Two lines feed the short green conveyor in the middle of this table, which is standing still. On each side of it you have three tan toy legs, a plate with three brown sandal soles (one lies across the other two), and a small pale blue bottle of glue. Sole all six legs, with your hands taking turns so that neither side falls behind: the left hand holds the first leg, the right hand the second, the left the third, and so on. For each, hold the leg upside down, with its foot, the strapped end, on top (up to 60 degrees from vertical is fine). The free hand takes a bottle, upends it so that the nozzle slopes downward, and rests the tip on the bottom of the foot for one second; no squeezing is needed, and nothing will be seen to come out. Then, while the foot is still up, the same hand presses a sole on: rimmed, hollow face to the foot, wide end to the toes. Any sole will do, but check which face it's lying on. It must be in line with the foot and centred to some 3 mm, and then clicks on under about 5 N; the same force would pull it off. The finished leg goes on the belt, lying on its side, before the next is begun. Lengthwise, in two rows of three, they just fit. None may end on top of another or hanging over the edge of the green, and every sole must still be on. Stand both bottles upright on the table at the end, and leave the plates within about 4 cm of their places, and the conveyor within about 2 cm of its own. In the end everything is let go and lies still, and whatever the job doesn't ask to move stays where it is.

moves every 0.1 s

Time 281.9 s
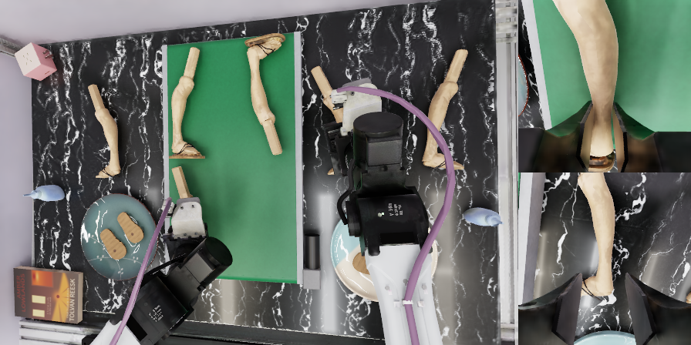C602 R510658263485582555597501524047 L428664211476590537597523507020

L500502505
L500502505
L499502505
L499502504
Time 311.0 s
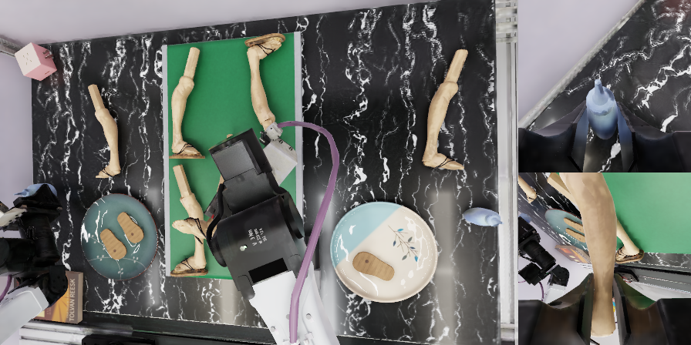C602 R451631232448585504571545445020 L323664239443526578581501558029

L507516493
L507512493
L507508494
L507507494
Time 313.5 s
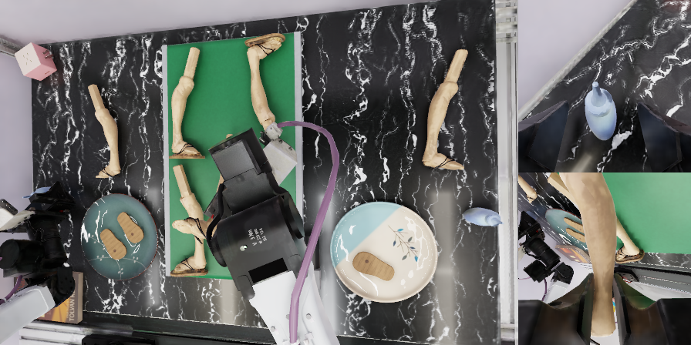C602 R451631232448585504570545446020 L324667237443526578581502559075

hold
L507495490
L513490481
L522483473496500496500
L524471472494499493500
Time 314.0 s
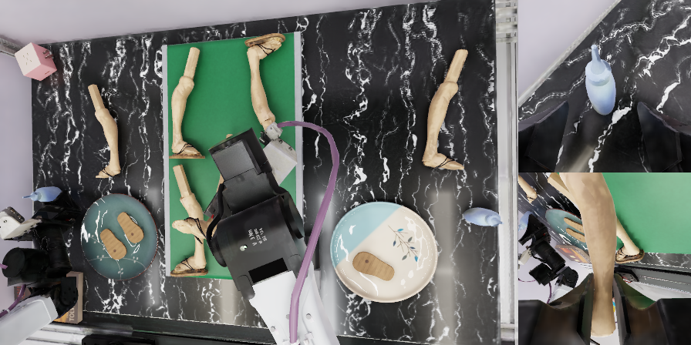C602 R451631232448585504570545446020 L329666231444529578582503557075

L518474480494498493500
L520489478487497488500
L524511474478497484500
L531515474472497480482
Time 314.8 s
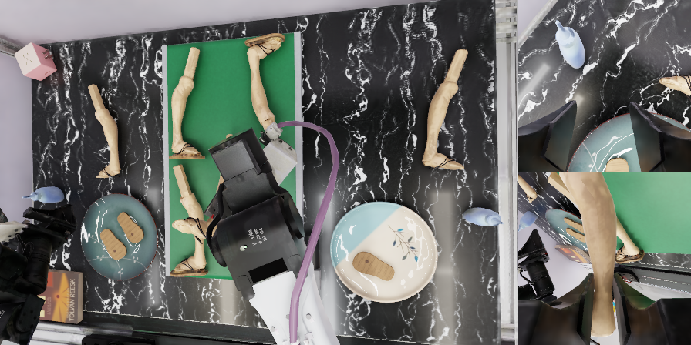C602 R451631232448585504570545446020 L344656226455559567581496558058

L539507472471495479500
L540507473471496478500
L541506473471496478500
L541503473471496478500
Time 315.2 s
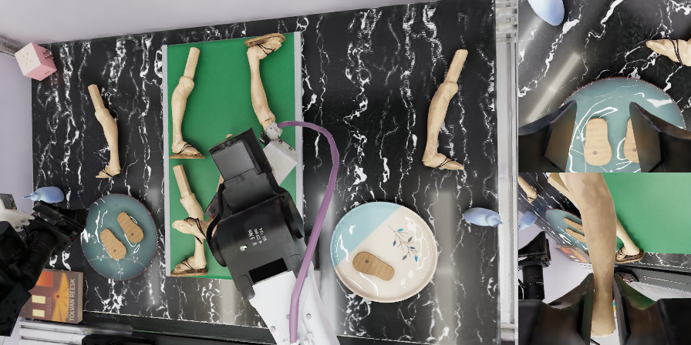C602 R451631232448585504570545446020 L356656223467581548579495562058

L543500474472496478500
L543498474472496478500
L542497474473496478500
L532497475478497483500
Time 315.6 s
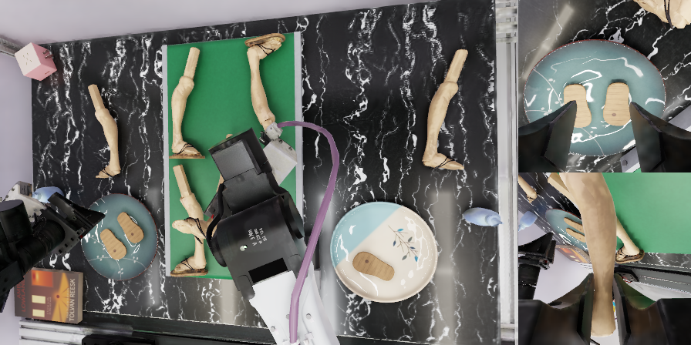C602 R451631232448585504570545446020 L367657221483594529576494564058

L529496476481497485500
L526495477483497487500
L525493482484498488500
L522492485486498489500
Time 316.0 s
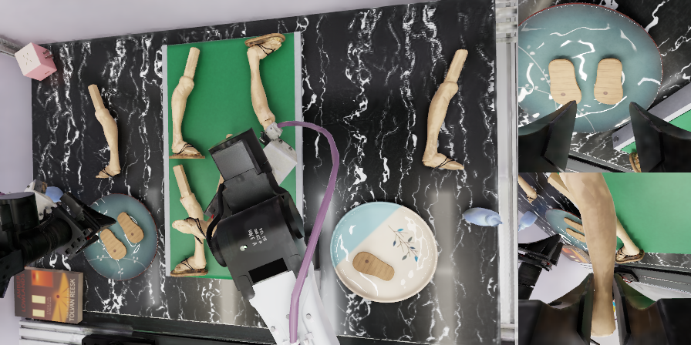C602 R451631232448585504570545446020 L374658218493598516575495566058

L516492486489498492500
L512494486491498493500
L511496487492498494500
L511498489492499494500
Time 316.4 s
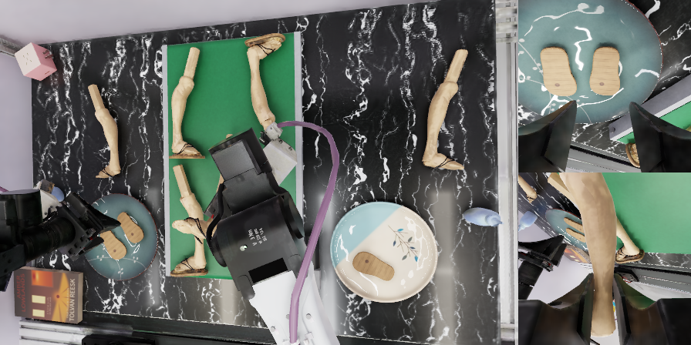C602 R451631232448585504570545446020 L376658217497599511574495567058

L511500490491499494500
L511499491491499494500
L509496492493499495500
L507493492495499496500
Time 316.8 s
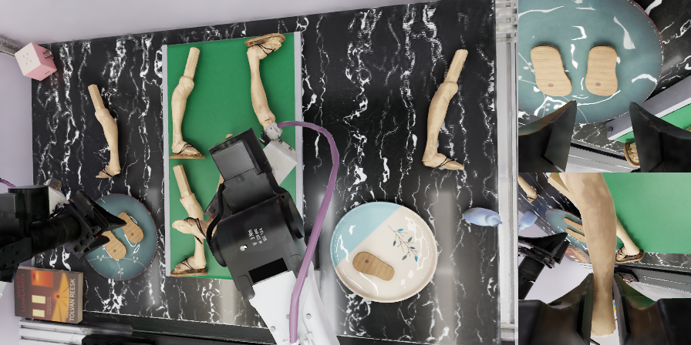C602 R451631232448585504570545446020 L378660217501600507574495568058

L506491492496499497500
L505491492496499498500
L505491492496499498500
L504491492496499498500
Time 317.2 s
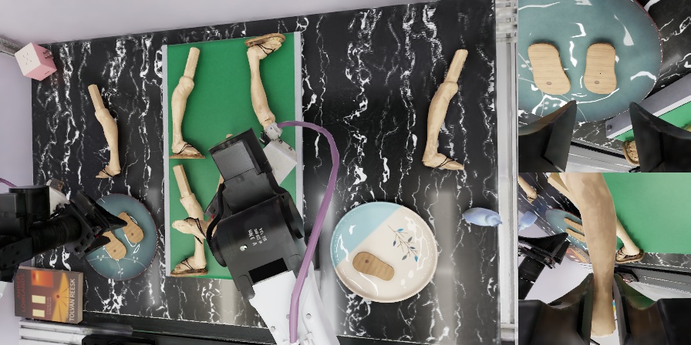C602 R451631232448585504570545446020 L379660216501600506573495568058

L503492493496499498500
L502494494497499499500
L501497495
L500499496
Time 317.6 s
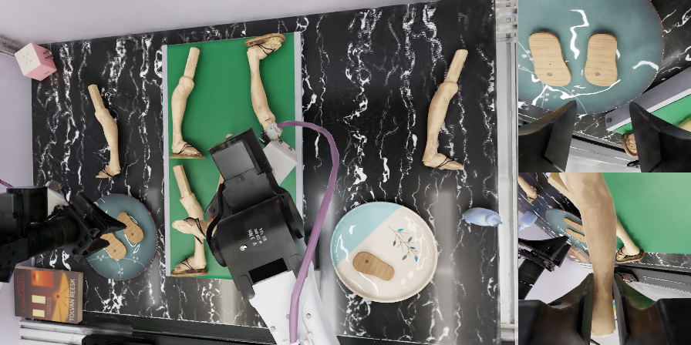C602 R451631232448585504570545446020 L379658215503600504573495569058

hold
hold
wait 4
L497510504
L495520506500501499500
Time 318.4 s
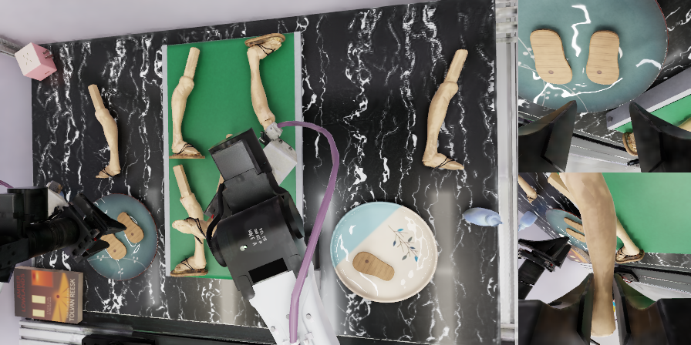C602 R451631232448585504570545446020 L379658215503600503573496569058

L494521505
L494528502
L495531498497501500500
L494531497497501500500
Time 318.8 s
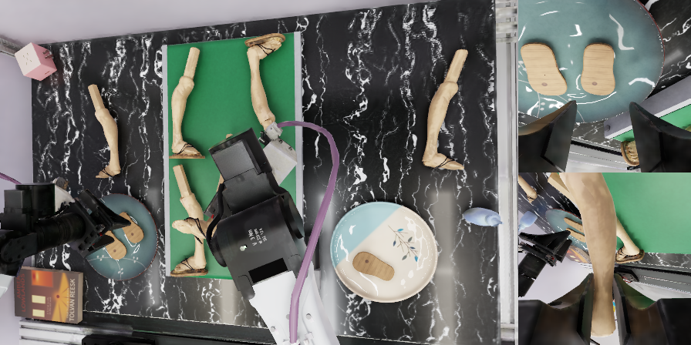C602 R451631232448585504570545446020 L380663216503600504573495568058

L494529497
L494525498
L494522497
L494521496
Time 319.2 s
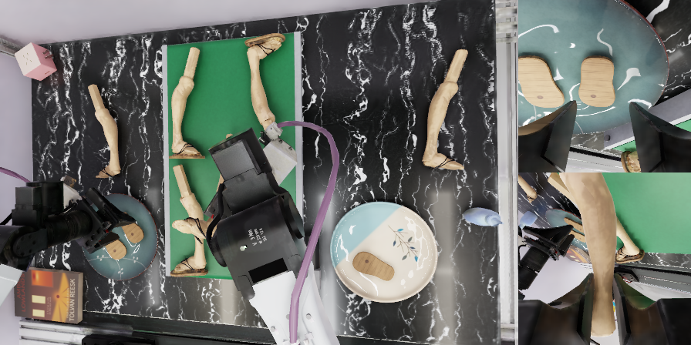C602 R451631232448585504570545446020 L380667217503600504573495568058

L494522495
L494522494497500500500
L494521494497500500500
L494517494
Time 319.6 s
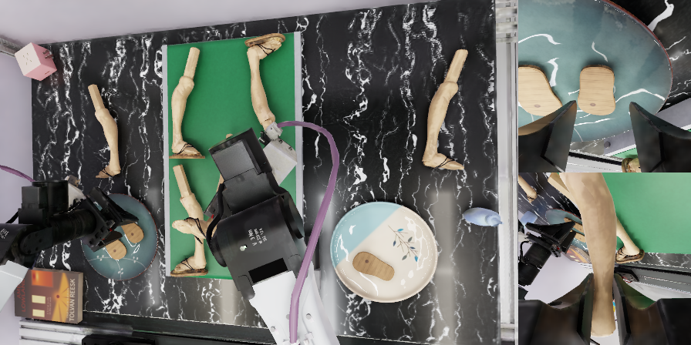C602 R451631232448585504570545446020 L379670217503600504573495568058

L494514494
L494513493497500500500
L494512493497500500500
L494512492497501500500
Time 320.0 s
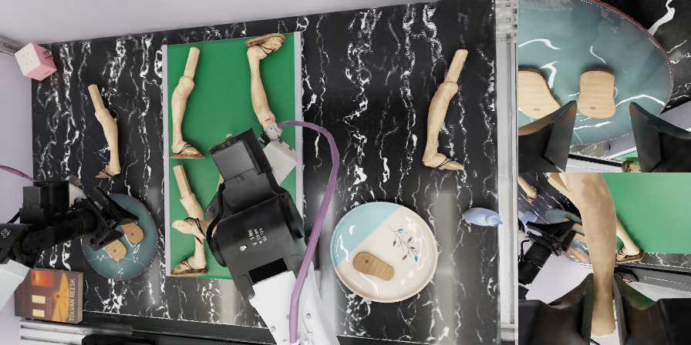C602 R451631232448585504570545446020 L379671217503600504573495568058

L495511492497501500500
L498507496
L500502499
hold
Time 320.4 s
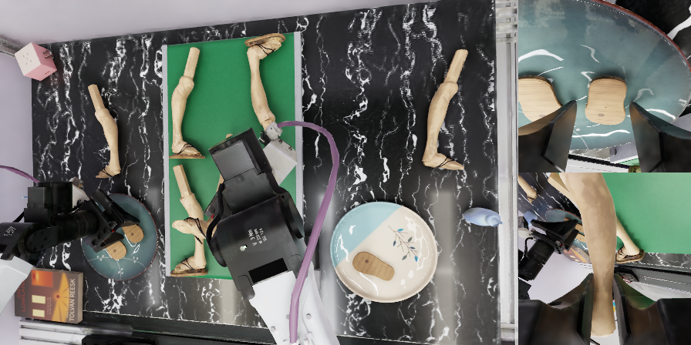C602 R451631232448585504570545446020 L378674216503600502574497568058

hold
hold
hold
L500499500500500500460
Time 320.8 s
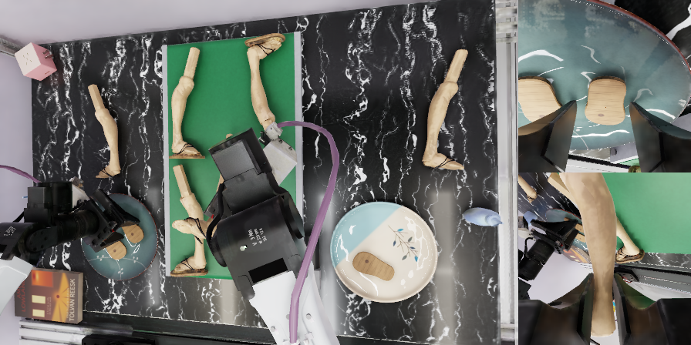C602 R451631232448585504570545446020 L378674216503600502574497567053

L500499500500500500460
L500499500500499500460
L500499500500499500460
L500499500500499500460
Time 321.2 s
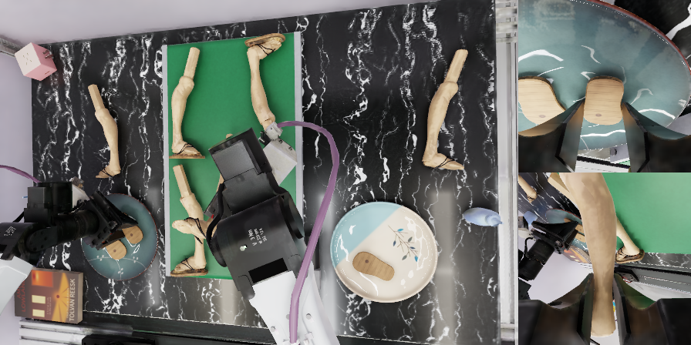C602 R451631232448585504570545446020 L378674216503600502574496567042

L500499500500499500460
L500487500500500500490
L500475500
L501461502503507502490
L502449505506514504490
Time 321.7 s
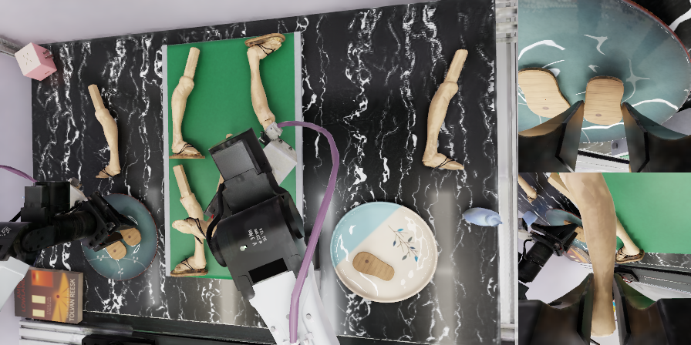C602 R451631232448585504570545446020 L378670215503600500575497566042

L504447505509520507490
L507452502509525509490
L509461498508527511490
L509466498508528512490
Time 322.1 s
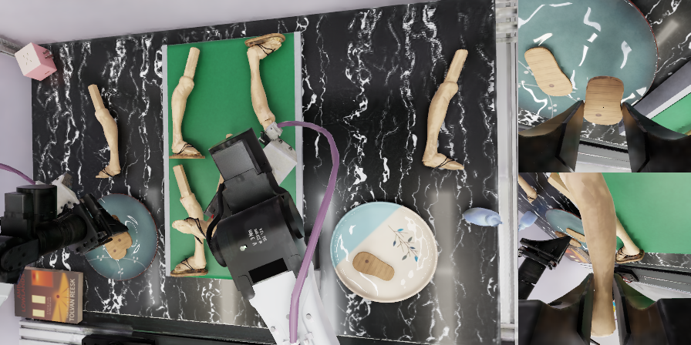C602 R451631232448585504570545446020 L381659216499600508587497549042

L508467500509527513490
L508465503510527513490
L508463505511527513490
L509463505511527514490
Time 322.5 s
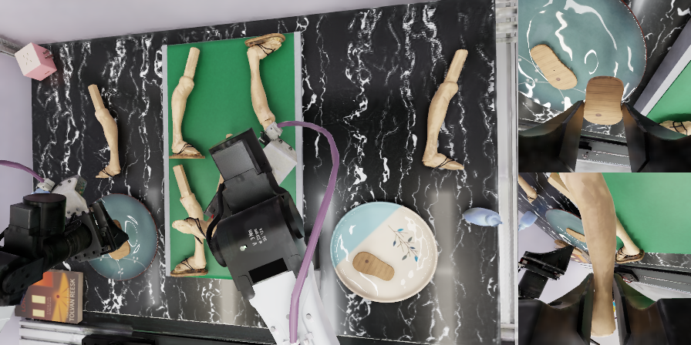C602 R451631232448585504570545446020 L385652214493599514597503525042

L509464504511526514490
L510464505511526515490
L510464505511526515490
L510464506512526515490
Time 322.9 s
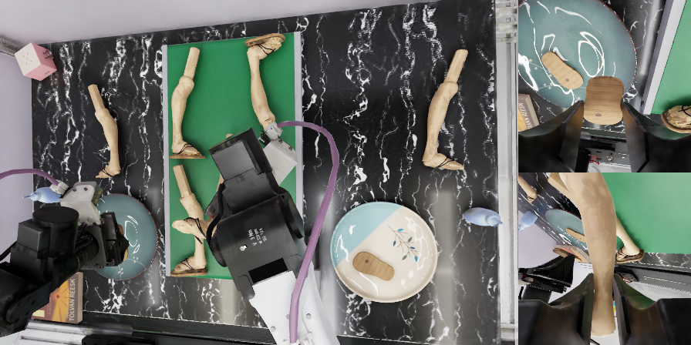C602 R451631232448585504570545446020 L390646214487597523599513499042

L510463505512526515490
L511463505512525515490
L512462506512525515490
L513462507511525515490
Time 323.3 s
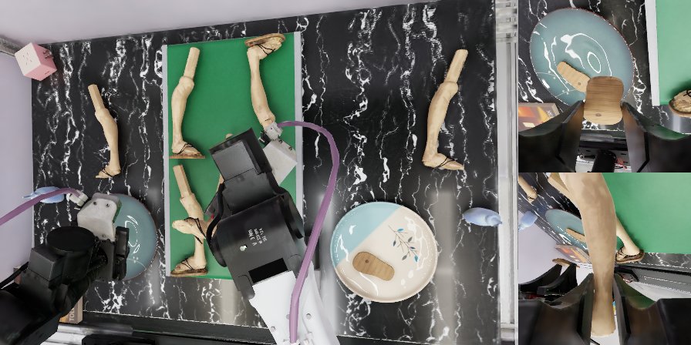C602 R451631232448585504570545446020 L396639214484593533594525475042

L513463506511525516490
L514463506511525516490
L514463505511524516490
L515462505511524515490
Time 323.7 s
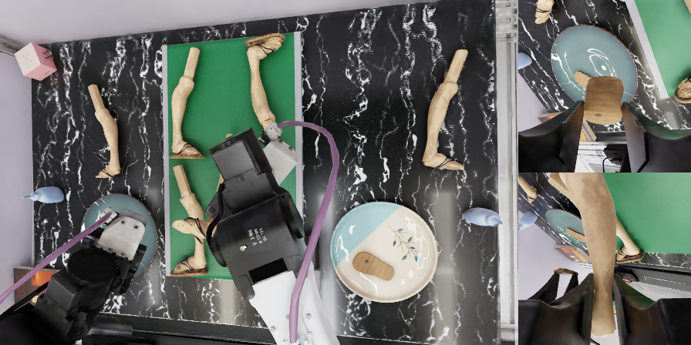C602 R451631232448585504570545446020 L402634213482589541580538454042

L515462506512524515490
L516462506512524515490
L517463506511524515490
L519462506511524515490
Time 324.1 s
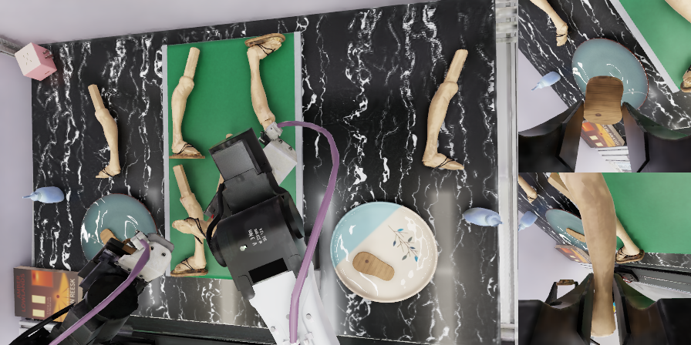C602 R451631232448585504570545446020 L408628213483585550561549438042

L519462506511524515490
L520465505510525516490
L520467505509525516490
L521467506509524516490
